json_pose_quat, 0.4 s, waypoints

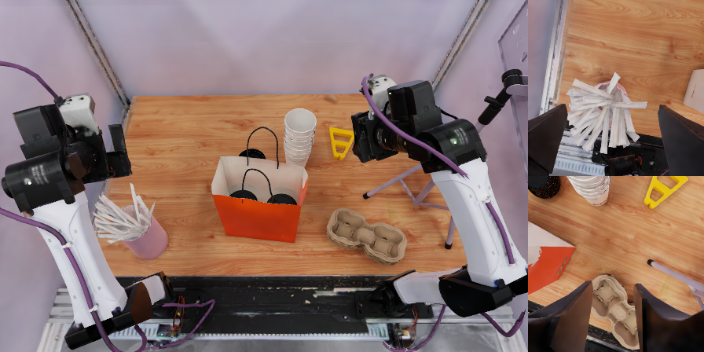R 280 -193 341, 67 27 -70, 38 -93 1, 37. L 213 367 371, 71 14 -69, 18 -98 -1, 85. Camera -166 22 945, 52 2 -85, 0 -100 -2
{"right": {"position": [0.280, -0.193, 0.341], "rotation": [0.072, -0.903, -0.179, -0.383], "gripper": 0.037}, "left": {"position": [0.213, 0.367, 0.371], "rotation": [0.040, -0.917, -0.080, -0.390], "gripper": 0.085}}

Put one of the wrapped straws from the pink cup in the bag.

{"right": {"gripper": 0.036}, "left": {"position": [0.258, 0.365, 0.255], "rotation": [0.116, -0.967, -0.085, -0.208], "gripper": 0.024}}
